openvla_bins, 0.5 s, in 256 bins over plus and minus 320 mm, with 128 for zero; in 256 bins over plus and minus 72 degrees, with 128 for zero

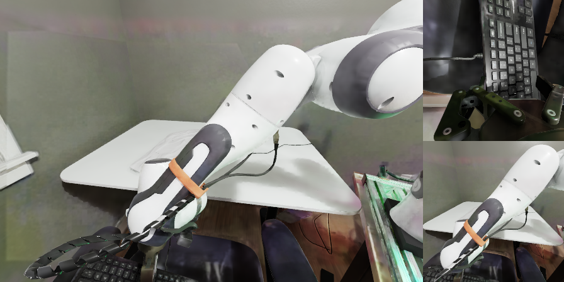R -169 389 474, -9 99 12, 16 13 -98, 89. Camera 440, 1 -91 -42

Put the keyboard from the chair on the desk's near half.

129 126 133 127 126 126 255
